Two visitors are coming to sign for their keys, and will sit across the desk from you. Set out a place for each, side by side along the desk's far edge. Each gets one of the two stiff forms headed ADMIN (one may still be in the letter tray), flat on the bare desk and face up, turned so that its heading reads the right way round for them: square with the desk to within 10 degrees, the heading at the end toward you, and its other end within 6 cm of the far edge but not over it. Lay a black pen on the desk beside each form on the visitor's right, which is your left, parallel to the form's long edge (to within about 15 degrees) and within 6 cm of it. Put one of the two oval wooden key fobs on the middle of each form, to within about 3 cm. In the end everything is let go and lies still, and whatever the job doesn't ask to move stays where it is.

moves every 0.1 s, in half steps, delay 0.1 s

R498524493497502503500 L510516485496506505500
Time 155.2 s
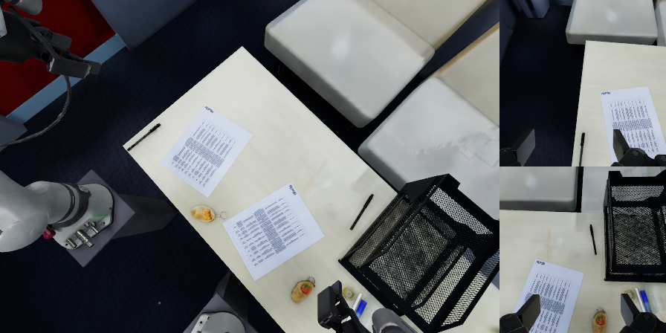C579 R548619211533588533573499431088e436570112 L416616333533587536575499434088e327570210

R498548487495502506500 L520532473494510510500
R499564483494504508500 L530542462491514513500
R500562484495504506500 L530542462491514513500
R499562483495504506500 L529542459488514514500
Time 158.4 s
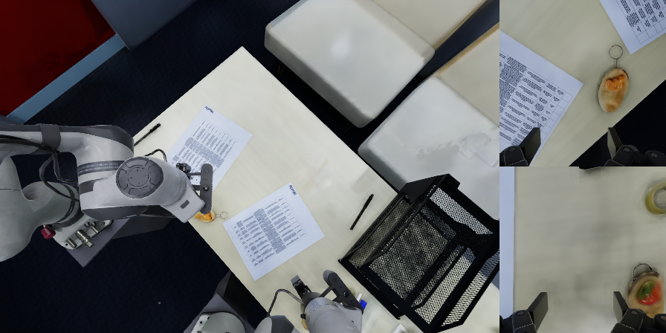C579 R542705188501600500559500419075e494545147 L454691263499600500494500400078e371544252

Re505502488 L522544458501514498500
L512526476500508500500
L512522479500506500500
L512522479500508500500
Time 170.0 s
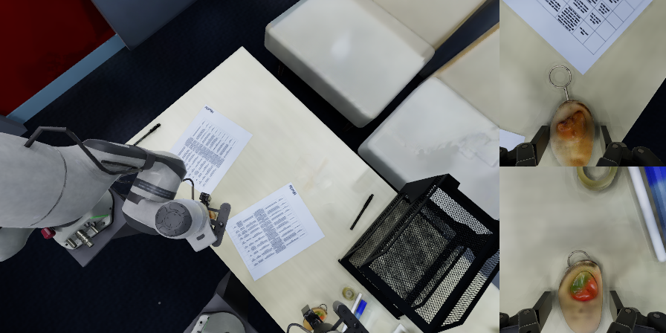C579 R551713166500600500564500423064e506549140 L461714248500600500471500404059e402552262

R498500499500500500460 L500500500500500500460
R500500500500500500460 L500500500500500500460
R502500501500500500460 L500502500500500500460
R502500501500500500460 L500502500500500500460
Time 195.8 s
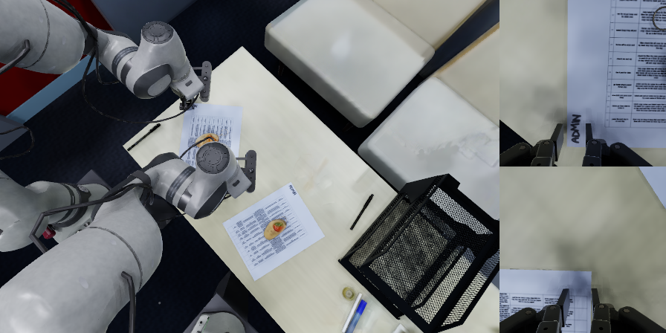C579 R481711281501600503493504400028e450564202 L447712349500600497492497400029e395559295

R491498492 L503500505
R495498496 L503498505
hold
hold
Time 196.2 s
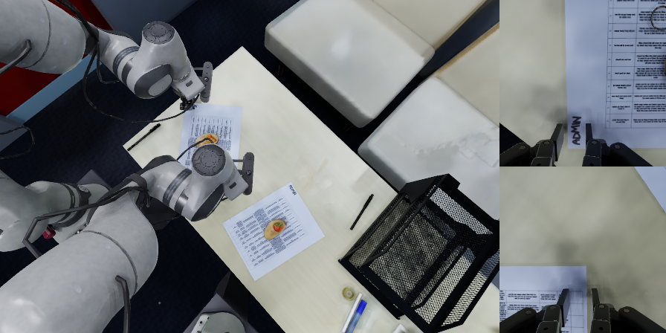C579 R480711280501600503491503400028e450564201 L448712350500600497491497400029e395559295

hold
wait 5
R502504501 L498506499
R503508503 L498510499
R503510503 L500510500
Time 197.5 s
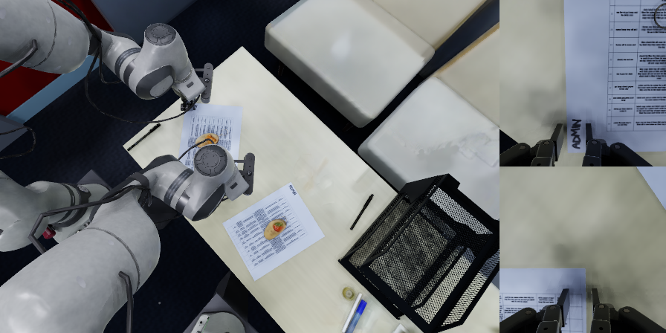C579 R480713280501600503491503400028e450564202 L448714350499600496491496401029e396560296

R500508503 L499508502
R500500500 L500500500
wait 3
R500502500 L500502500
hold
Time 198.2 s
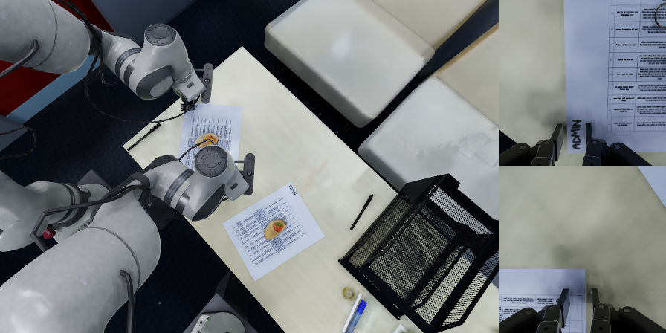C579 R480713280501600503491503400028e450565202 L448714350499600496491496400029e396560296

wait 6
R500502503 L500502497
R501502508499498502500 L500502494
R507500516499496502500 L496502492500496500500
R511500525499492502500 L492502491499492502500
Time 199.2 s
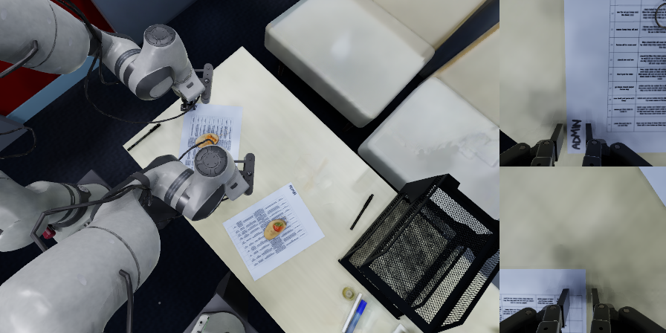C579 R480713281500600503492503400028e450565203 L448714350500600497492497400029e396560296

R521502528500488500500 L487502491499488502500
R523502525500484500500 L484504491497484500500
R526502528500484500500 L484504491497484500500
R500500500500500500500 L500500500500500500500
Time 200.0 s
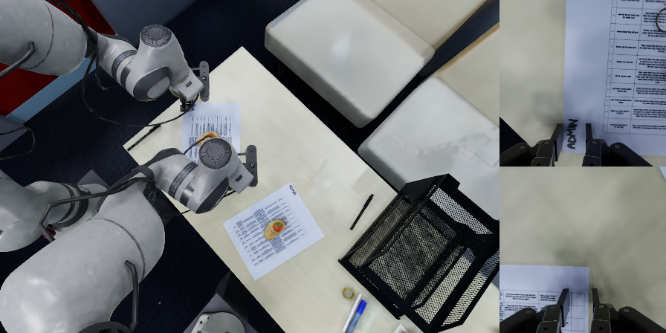C579 R483713284501600503501503400028e450566205 L446714349500600497503497400029e395559296

hold
hold
hold
hold
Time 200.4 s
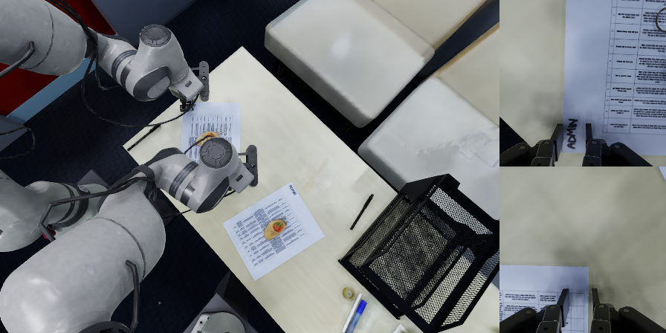C579 R483713284500600502501502400028e450566205 L446714349500600496503496400029e395559296

hold
hold
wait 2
R497484500500496500500
R493470502
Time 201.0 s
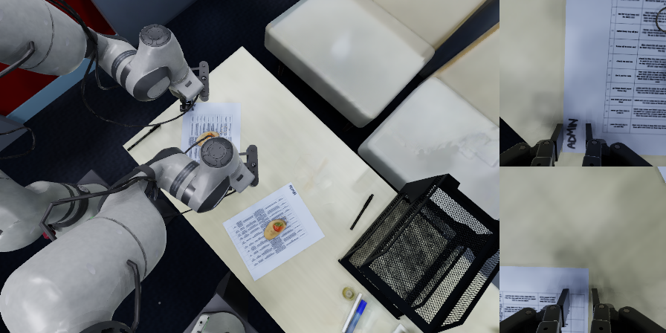C579 R483713284501600502502502400028e451566204 L446714349500600496503496400029e395559296

R480472502500482500500
R470490501500470500500
R466504503498468499500
R468502507500468497500
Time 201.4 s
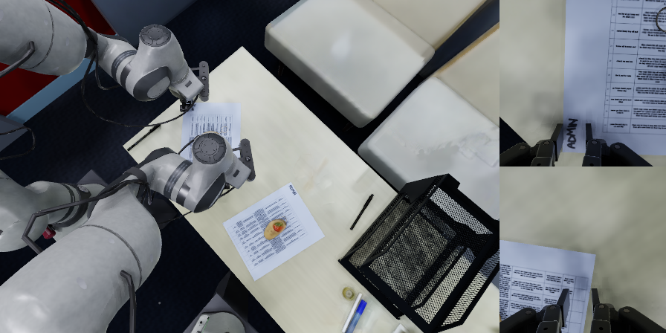C579 R477710285500600502521502402028e451564202 L446714349500600496503496400029e395559296

R468498510500468500500
R468500507500466500500
R468500507500466500500
R468498507498468499500
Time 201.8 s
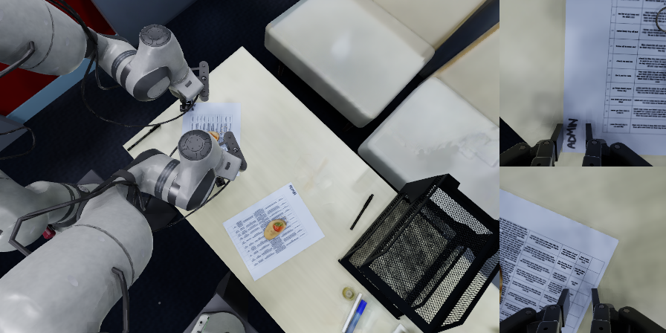C579 R471710286501600501545501411028e450564202 L446714349500600496503496400029e395559296

R468498507498468499500
R468498507498468499500
R468500507500468500500
R468500507500466500500e507500504
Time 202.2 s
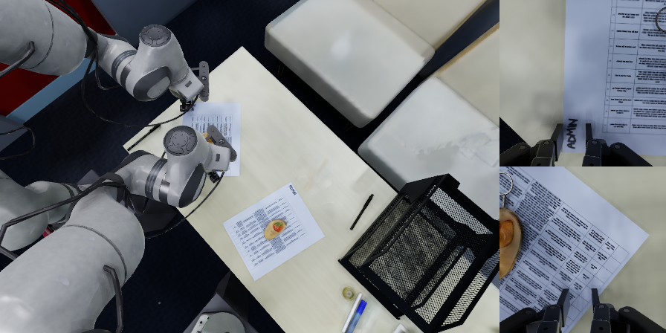C579 R463710288501600501566500425028e449565202 L446714349500600496503496400029e395559296

R468500507498466499500
R469498508498468499500
R465498507500468500500
R466500506500468500500
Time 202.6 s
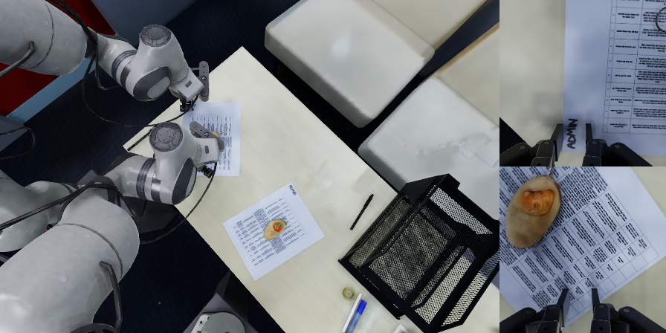C579 R456710289502600500583499444028e449565203 L446714349500600496503496400029e395559296

R469502508498468499500
R471502509498468499500
R468500510498468499500
R468500507500466500500
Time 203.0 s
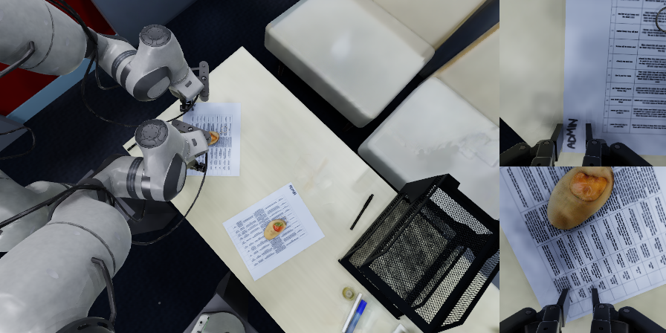C579 R450710291503600500594497466028e448566203 L446714349500600496503496400029e395559296

R480500504500482500500
R485500503500486500500
R483500504498480499500
R476500506500480500500
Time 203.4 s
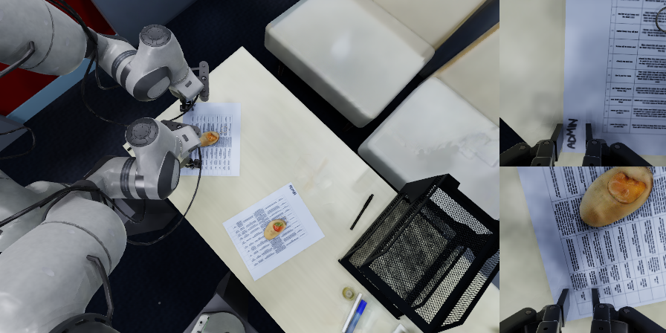C579 R445710291503600500598497482028e448567204 L446714349500600496503496400029e395559296

R489500504500488500500
R495500503500490500500
R490500502500488500500
R483500504500486500500
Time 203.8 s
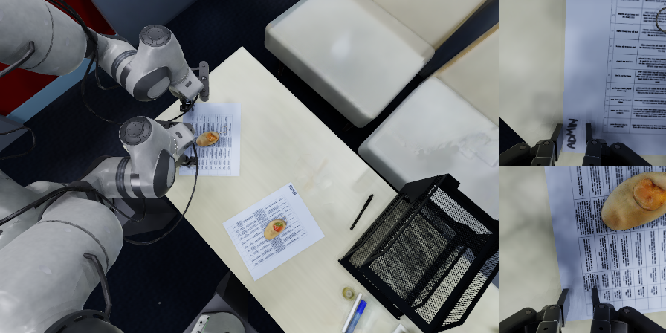C579 R443710292503600500600497491028e447567204 L446714349500600496503496400029e395559296

R485500503498486499500
R489500504500488500500
R493498502e509498505
hold
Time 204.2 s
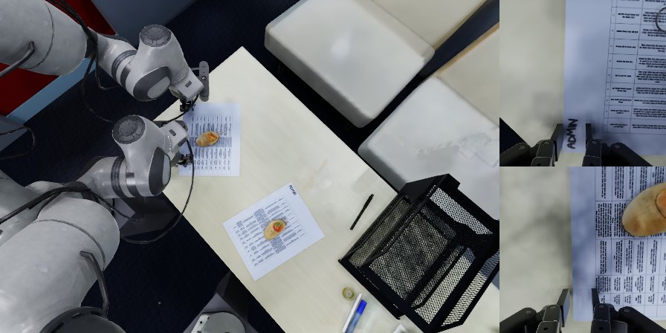C579 R440711292503600500600497500028e447568204 L446714349500600496503496400029e395559296

hold
hold
hold
hold
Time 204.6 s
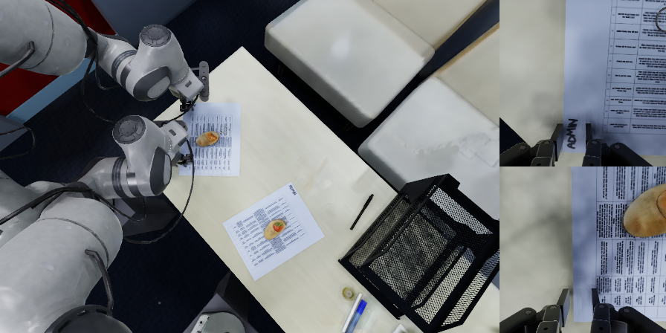C579 R440711292503600500600497500028e448567205 L446714349500600496503496400029e395559296

hold
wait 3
R497504500500502500500
R494510500
R496512502
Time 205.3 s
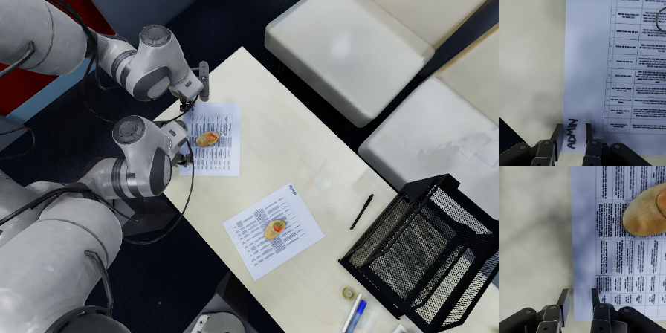C579 R440711292503600500600497499028e448568205 L446714349500600496503496400029e395559296

R497512503
R500508503
R499508502
R499510502
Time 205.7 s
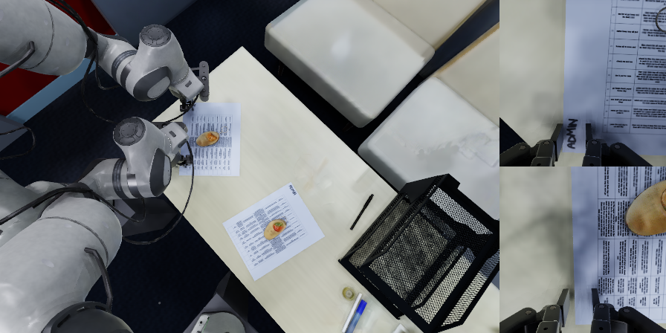C579 R440712292504600500600496498028e447568205 L446714349500600496503496400029e395559296

R497510503
R499510504
R499512504
R500500500
hold
hold
hold
R500502500
R500504500
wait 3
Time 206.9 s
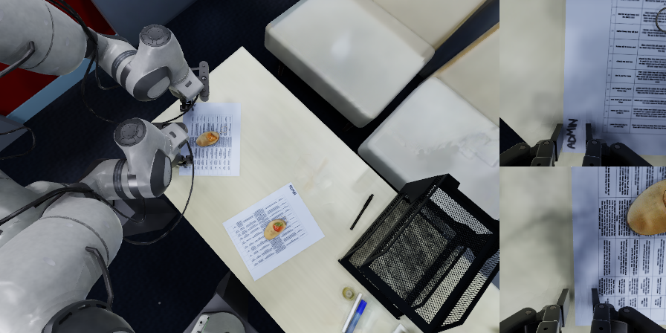C579 R440713292503600501600497499028e447569205 L446714349500600496503496400029e395559296

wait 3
R506502500498502499500 L500502500500506500500
R508500499 L498504499500512500500
R523502498498496499500 L498504499500504500500
R534502497498490499500 L497504497500492500500
R545502496498486499500 L497504497499484502500
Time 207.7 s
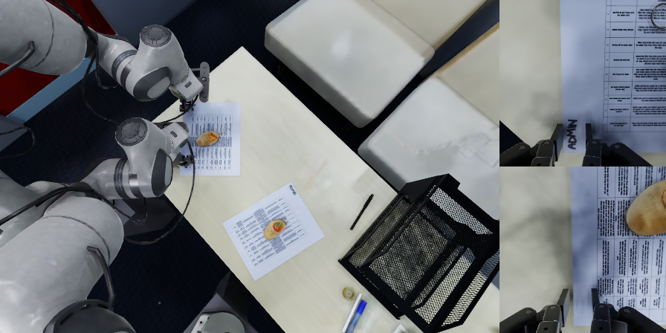C579 R442713292503600500600497502028e448568206 L446714349500600497501497400029e395559296

R544502495500484500500 L495504496499482502500
R539502497500484500500 L497504495499484502500
R539502497500482500500 L495504493500484500500
R541502501498482499500 L495504493500484500500
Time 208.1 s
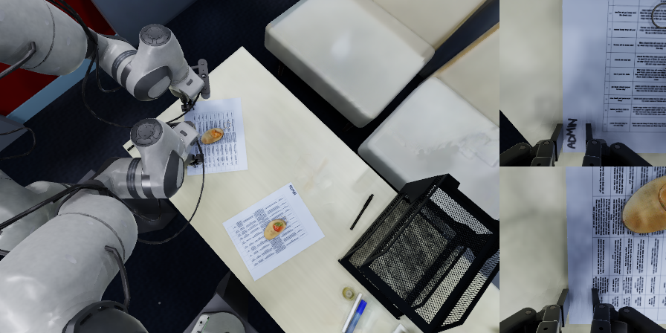C579 R450713292503600500599497515028e452567206 L446714349501600496515496401029e396559295

R541502501500484497500 L496504492500484500500
R540502502501484498500 L495504490499484502500
R539502504500482500500 L495504490499482502500
R540502505500482500500 L495504490499482502500
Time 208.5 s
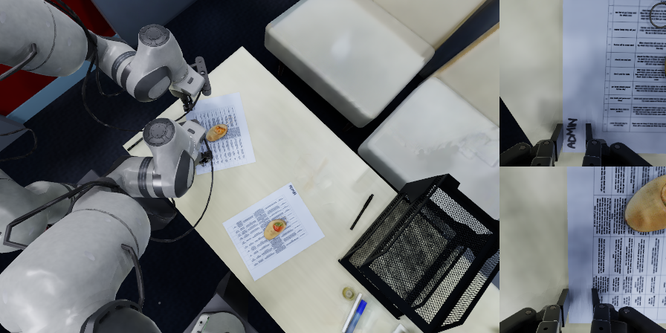C579 R457713292503600501596497527028e455567207 L446714349502600497528496404029e396559295

R542502507498484499500 L493504489499484502500
R538502508498484499500 L493504489499484502500
R538502511500482500500 L493504489499484502500
R539502512500482500500 L495504490499484502500
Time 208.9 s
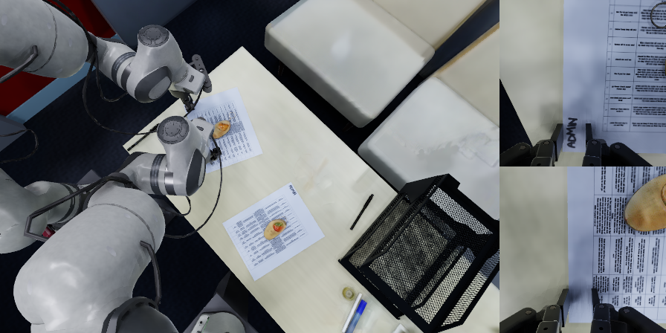C579 R463713294503600501592497538028e459566209 L446714349502600497538496408029e397559294

R538502514501484498500 L495504490499482502500
R522502508500490497500 L495504490499490502500
R516502509498492499500 L495504490499492502500
R519500511500490500500 L495504490499490502500
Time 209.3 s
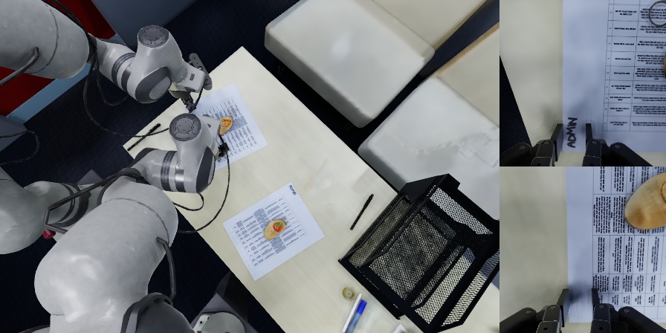C579 R469713295503600501588497547028e462567210 L446714349502600497548496412029e397559294

R525500514500490500500 L495502490500490500500
R519502508500494500500 L496504489
R510500506500494500500 L496504492499496502500
R510500506500494500500 L496504492499494502500
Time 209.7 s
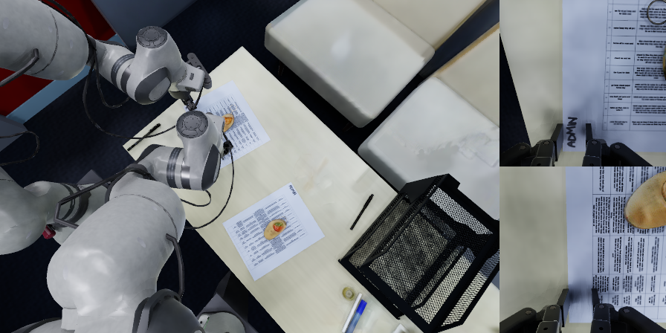C579 R472713297502600502585497553028e464567211 L445714348503600497553496415029e397559293

R515500510501494498500 L496504492499494502500
R518500510500492497500 L496504492499494502500
R515500510498492499500 L496504492499492502500
R510500506 L498502493
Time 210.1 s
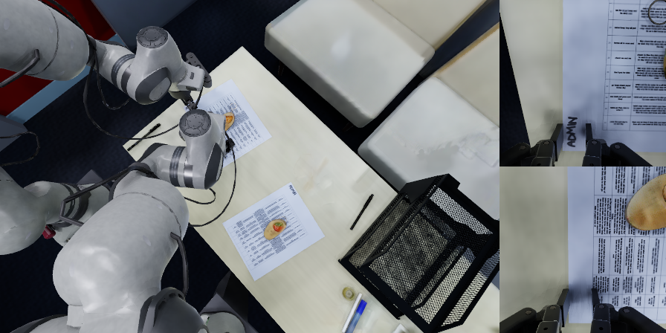C579 R475713298503600502582497557028e464568212 L445714348502600497558496418029e397559293

R505500504 L498502493
L498504493
L498502493
L498502493
L498502493
L498504493
L498504493
L500486494500502500500
L503468497500504500500
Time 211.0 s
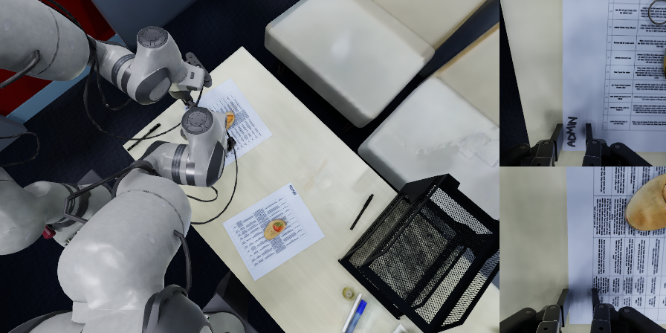C579 R475713299503600501582497558028e465568212 L445714348502600497558496419029e397559293

L515470504500518500500
L527484512500532500500
R500504500 L534504518500534500500
L530504523500534500500
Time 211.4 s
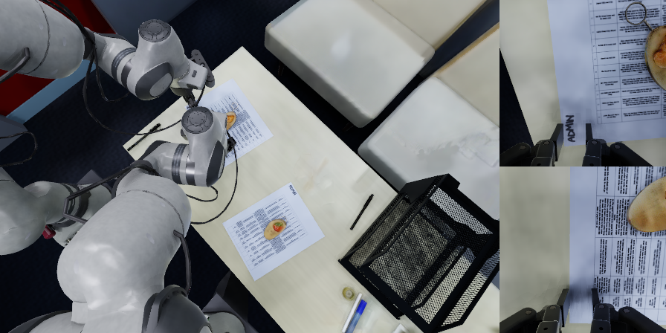C579 R476713299503600501582497558028e465568212 L450710349502600497541496409029e397558292

L529498525499534502500
L532496522499534502500
L533500520500534500500
L532502522500534500500
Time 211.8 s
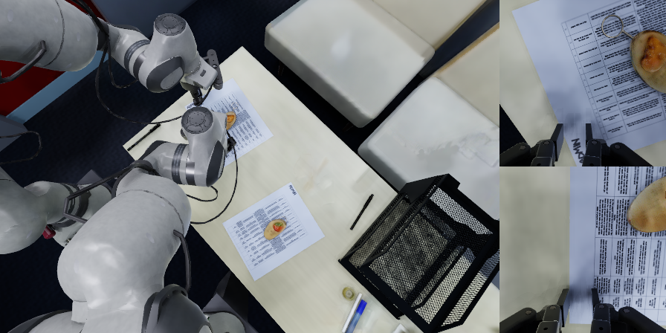C579 R476713299503600501582497558028e465568212 L457711354500600496516496401029e400561296

L527498523500534500500
L530496523500534500500
L532498522500536500500
L532500522500536500500
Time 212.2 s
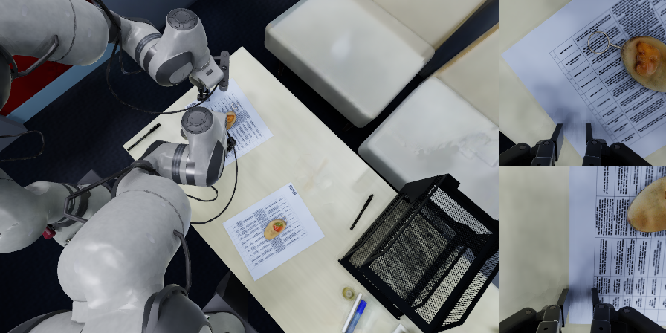C579 R476713299503600501582497558028e465568212 L463711358499600496489496401029e401565299

L532500524500534500500
L530498523500534500500
L530498523500534500500
L532498522500534500500
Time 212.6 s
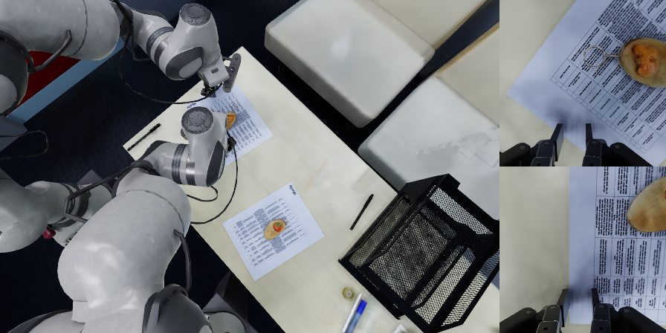C579 R476713299503600501582497558028e465568212 L470711362499600497464497407029e403569303

L530500523500534500500
L530500523500534500500
L532498522500534500500
L532498522500534500500
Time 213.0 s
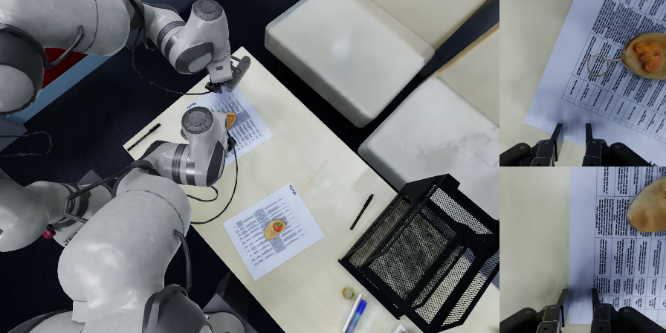C579 R476713299503600501582497558028e465568212 L476712366498600497441497419029e405573306

L517496514500520500500
L514498514500516500500
L515496513500522500500
L521498515500520500500
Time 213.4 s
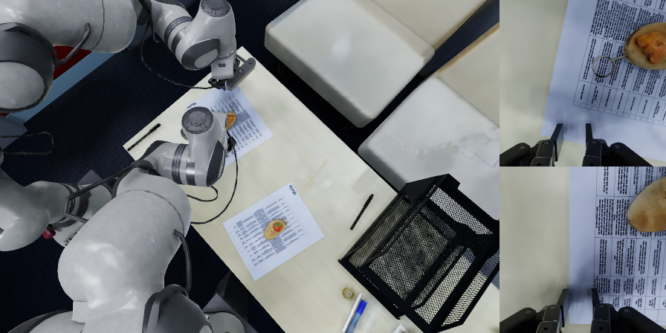C579 R476713299503600501582497558028e465568212 L480711368498600498428497430029e406576308

L512498510500512500500
L506498508500510500500
L509496508500512500500
L512496510500514500500
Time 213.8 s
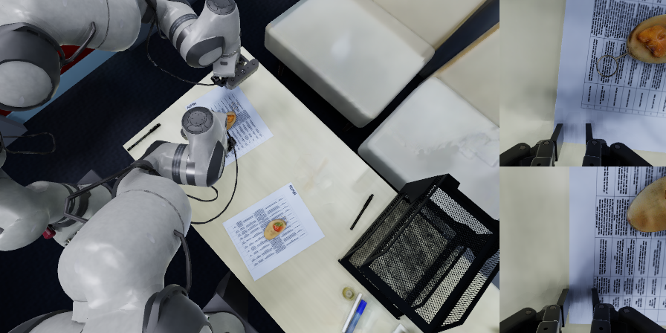C579 R476713299503600501582497558028e465568212 L483712370497600498422497437029e407578310

L514498512500514500500
L511498512500514500500
L506498508500508500500
L502496504
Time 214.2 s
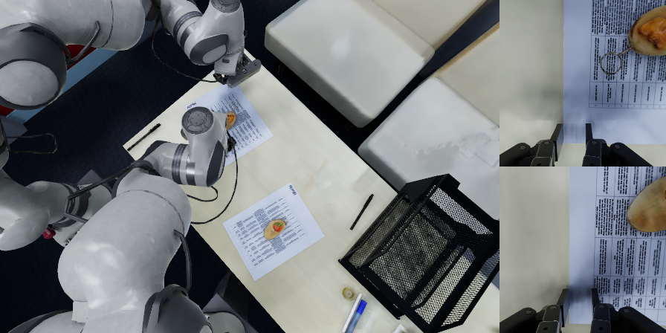C579 R476713299503600501582497558028e465568212 L485712371497600498417496444029e408580311

L500496503
L500496503
L499496502
L499496502
L499496502
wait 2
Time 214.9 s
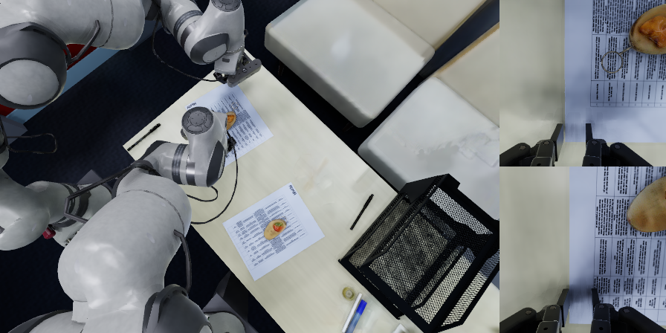C579 R476713299503600501582497558028e465568212 L485711372497600498417496444029e408580311

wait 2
L506502500
L510506498500502500500
L513506498
L508508499
L503508503
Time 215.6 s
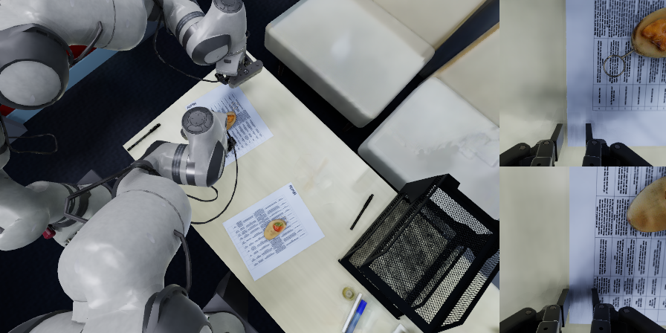C579 R476713299503600501582497558028e465568212 L487712371497600498416496445029e408581311

L500510503
L500510503
L503510503
L503510503
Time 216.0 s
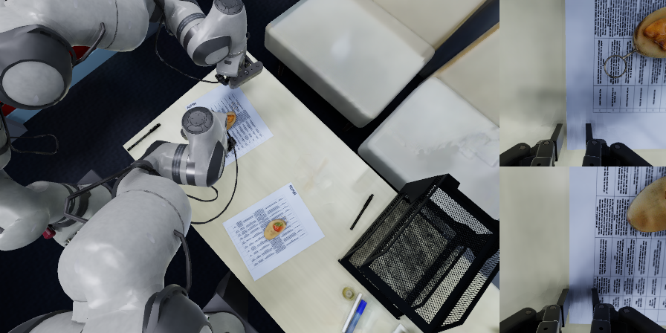C579 R476713299503600501582497558028e465568212 L486714371497600497416496445029e409582312

L503510503
L503512503
L500500500
hold
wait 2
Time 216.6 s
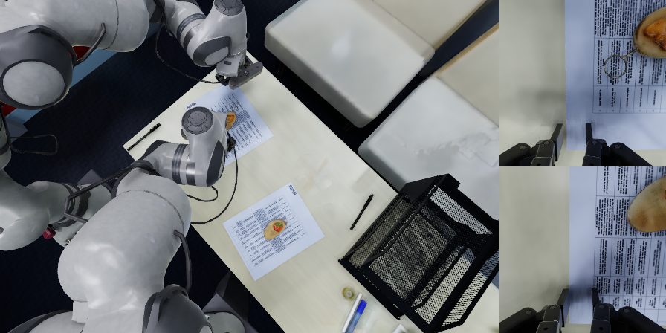C579 R476713299503600501582497558028e465568212 L486714371497600497416496445029e409582312

L500502500
L500504500
hold
hold
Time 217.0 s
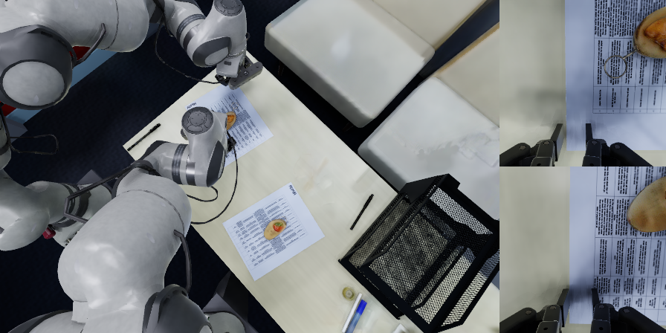C579 R476713299503600501582497558028e465568212 L486714371497600498417496445029e409581312

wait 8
R501500498500504500500 L497502497
R501502498500510500500 L493500496499502502500
R516502503500502500500 L493500502499496502500
R529502506501492498500 L495502506499490502500
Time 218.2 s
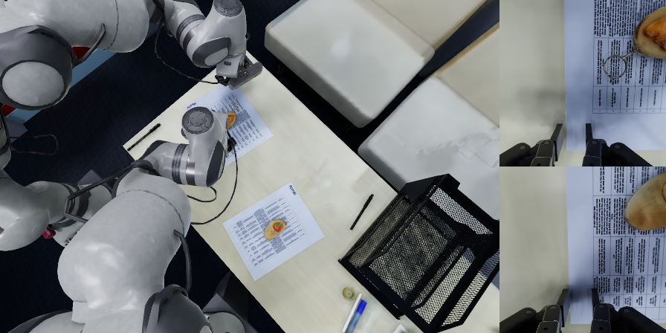C579 R476713299503600501583497556028e465568212 L486714371497600498417496444029e409581312

R541502511501488498500 L497502510499488502500
R541502514500488500500 L501502511499488502500
R535502517500488500500 L501502511499488502500
R535502517500488500500 L501502511500488500500
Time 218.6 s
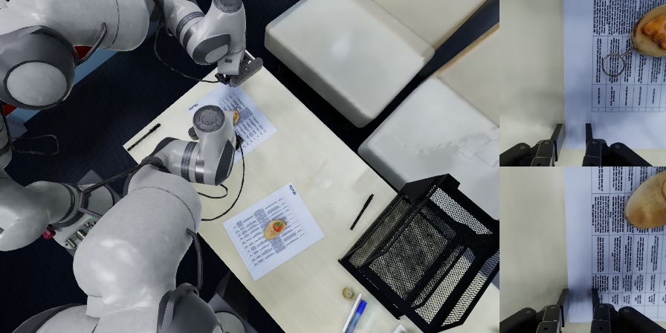C579 R483713300502600501577497563028e468569214 L486714373497600497423496437029e409582312

R537502515503488500500 L498502512500488500500
R535504514501486498500 L497502513500486500500
R537504515501486498500 L496502515500486500500
R533504517500486500500 L495502512500486500500
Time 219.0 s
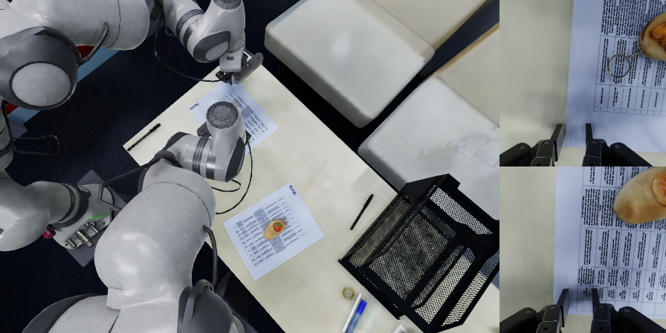C579 R490713303503600502570496571028e472570215 L485714375498600497430496429029e409583312

R537504515500484500500 L492502509500484500500
R538504517500484500500 L491502508499484502500
R534504516500484500500 L487502510499484502500
R533502517500484500500 L485502508499484502500
